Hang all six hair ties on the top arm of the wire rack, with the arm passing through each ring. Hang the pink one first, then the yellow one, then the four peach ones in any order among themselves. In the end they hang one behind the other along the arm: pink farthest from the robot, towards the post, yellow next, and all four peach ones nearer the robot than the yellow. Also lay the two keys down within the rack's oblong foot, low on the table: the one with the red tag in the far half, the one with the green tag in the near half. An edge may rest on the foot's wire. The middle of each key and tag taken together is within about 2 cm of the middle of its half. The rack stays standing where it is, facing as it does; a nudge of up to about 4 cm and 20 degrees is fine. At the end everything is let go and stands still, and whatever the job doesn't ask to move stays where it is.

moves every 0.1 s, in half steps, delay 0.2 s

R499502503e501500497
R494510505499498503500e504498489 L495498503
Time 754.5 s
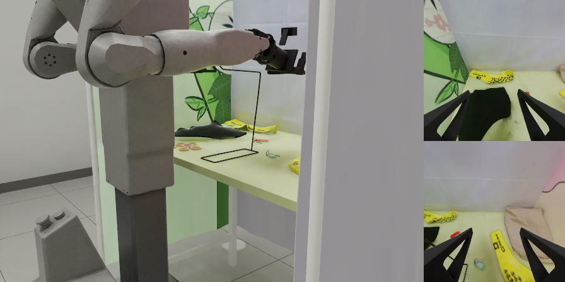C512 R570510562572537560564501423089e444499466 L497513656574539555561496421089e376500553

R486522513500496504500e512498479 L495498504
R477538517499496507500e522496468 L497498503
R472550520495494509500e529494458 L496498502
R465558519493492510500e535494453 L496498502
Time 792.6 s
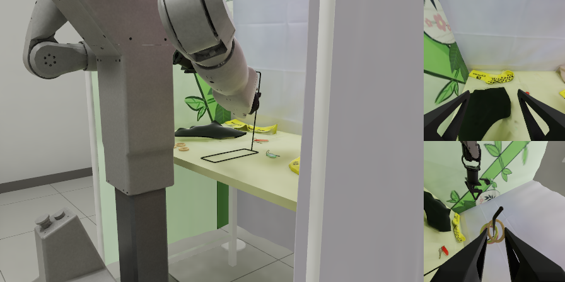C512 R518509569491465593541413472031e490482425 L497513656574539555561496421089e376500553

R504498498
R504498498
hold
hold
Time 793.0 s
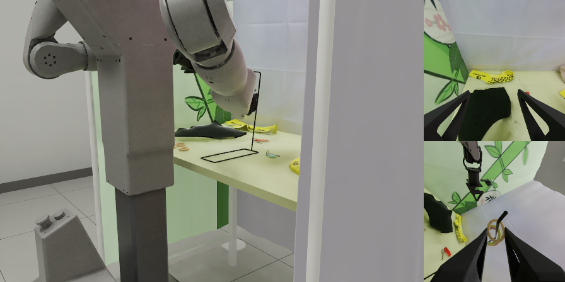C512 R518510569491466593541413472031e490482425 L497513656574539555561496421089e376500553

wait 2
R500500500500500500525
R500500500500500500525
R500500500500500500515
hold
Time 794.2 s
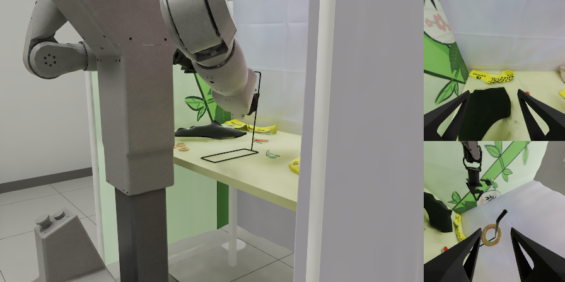C512 R518510569491465593541413472055e491482426 L497513656574539555561496421089e376500553

R541562492498500501500
R509592500490504502500
R465610510485508507500e473526528
R432624516483510510500e453530531
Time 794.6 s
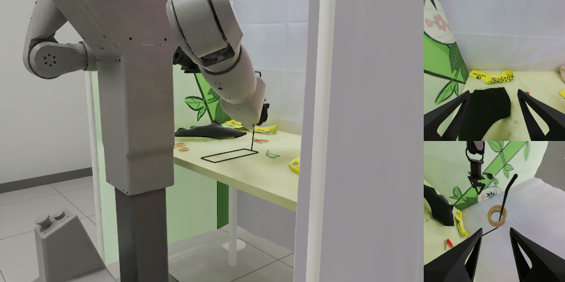C512 R525524568494469595541412474051e490485430 L497513656574539555561496421089e376500553

R425626515483508510500
R441614516480508509500
R443608520478506510500
R442590527474502510500
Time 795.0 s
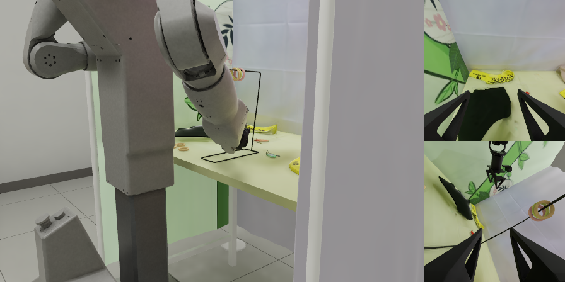C512 R514545570500480598545413482051e484490435 L497513656574539555561496421089e376500553

R440578532470496512500
R447558538467492515500
R450548541466490516500
R453532546465486514500
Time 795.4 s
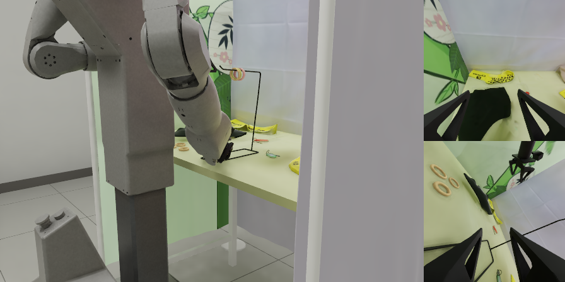C512 R502563575499502600552415503051e478493439 L497513656574539555561496421089e376500553

R455524550463484515500
R457514555462482518500
R461508558460480518500
R461500562458476519500
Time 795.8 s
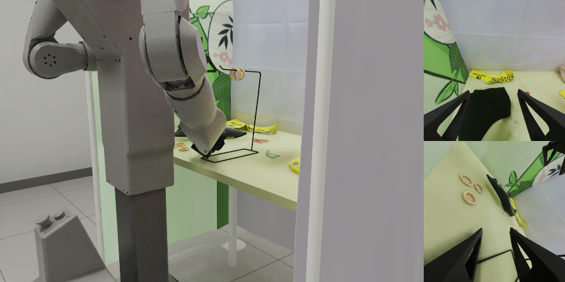C512 R493571582486530594559426532051e478495443 L497513656574539555561496421089e376500553

R464492565458476519500
R466488569457476517500
R466488569457474517500
R465488571456474520500
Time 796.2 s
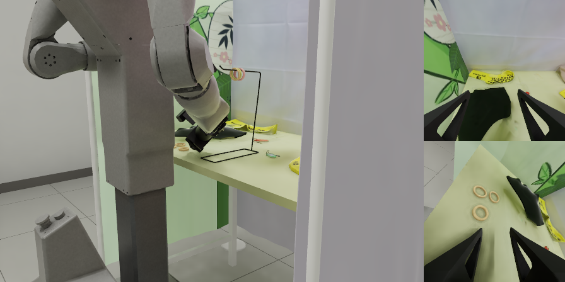C512 R484573592465556575560452564051e482500454 L497513656574539555561496421089e376500553

R468488574456476520500
R469492572459476517500
R467492571462474518500
R476500553475476512500
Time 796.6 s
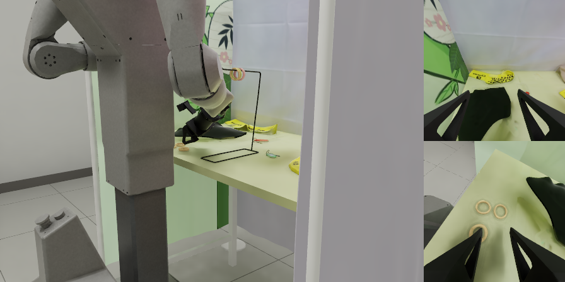C512 R476573602445570545551485585051e488506473 L497513656574539555561496421089e376500553

R487506539487478506500
R493508519495482503500
R495514503496488500500
R496508500
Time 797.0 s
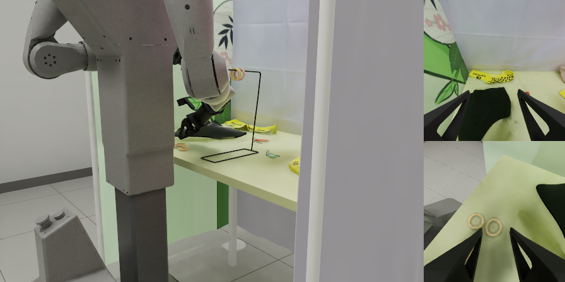C512 R472573611435571527538499592051e492509490 L497513656574539555561496421089e376500553

R496500500
R495500498
hold
hold
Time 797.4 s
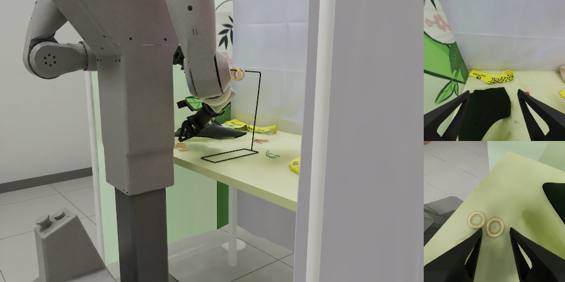C512 R472574610435571525536500593051e493509492 L497513656574539555561496421089e376500553

hold
R496508502
R493518503
R491520504
R491516509
R495510509
R496508506
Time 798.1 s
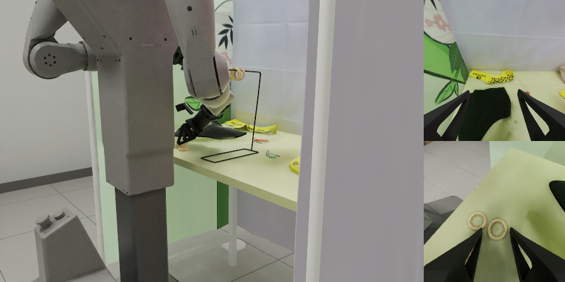C512 R470578610434571524536501593051e492509493 L497513656574539555561496421089e376500553

R500506504
R500506504
R500506504
R500506504
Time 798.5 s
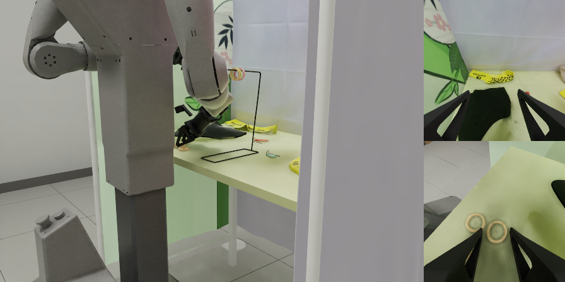C512 R470579610434571524536501593051e491509494 L497513656574539555561496421089e376500553

R500504504502500499480
R500504504502502499480
R502504508502504499489
R504502509
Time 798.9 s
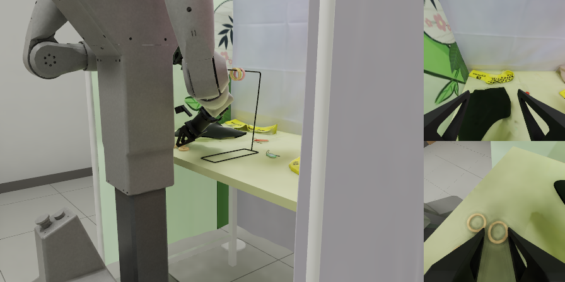C512 R469579609433571523534502594030e491509494 L497513656574539555561496421089e376500553

R505502506
R503500507
R502488504
R503474501
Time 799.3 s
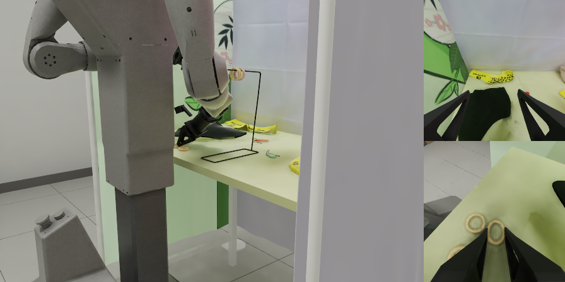C512 R469579610434571524535501594031e491509494 L497513656574539555561496421089e376500553

R518466472515506495500
R532464441528510494500
R547492401532514492500
R535514404519510493500
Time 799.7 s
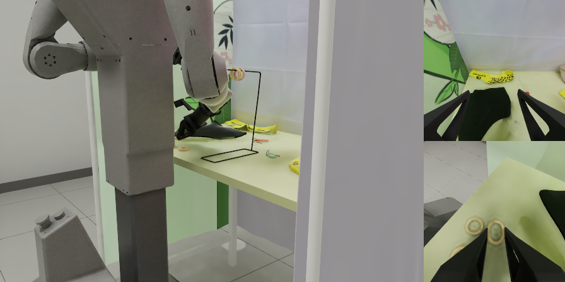C512 R471570610436568536538487591031e491508486 L497513656574539555561496421089e376500553

R530514407523510494500
R521500440522508494500
R533494428530512493500e508462397
R524502438522510494500e510468421
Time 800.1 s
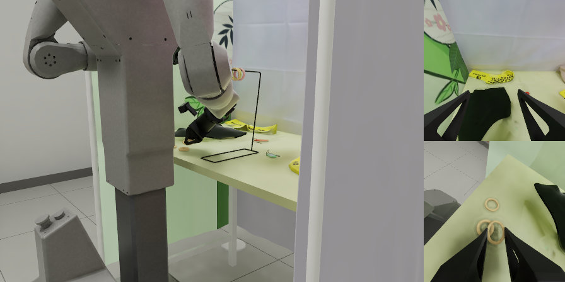C512 R479571594443563552544470585031e492503464 L497513656574539555561496421089e376500553

R539506409528512494500
R530506431520508495500
R529500414525510493500
R540486405539516489500
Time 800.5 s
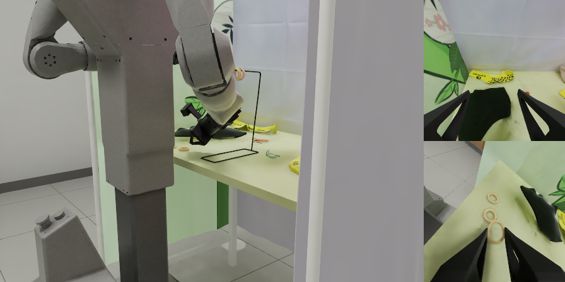C512 R486571581450554567549453574031e492497448 L497513656574539555561496421089e376500553

R541464397547520492500
R531474382540516490500
R523456401540516490500
R519438423540516490500e502440433
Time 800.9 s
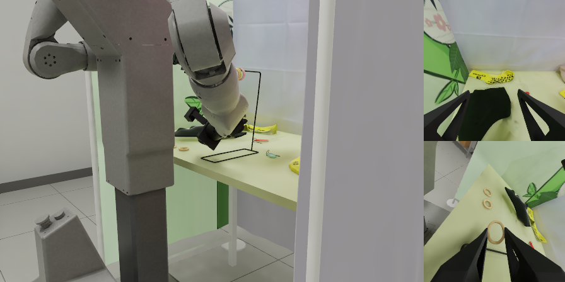C512 R496563563465530588551427546031e491485430 L497513656574539555561496421089e376500553

R509414443541516492500e508444441
R506406451538512491500
R507390464535514490500
R499380474534514493500
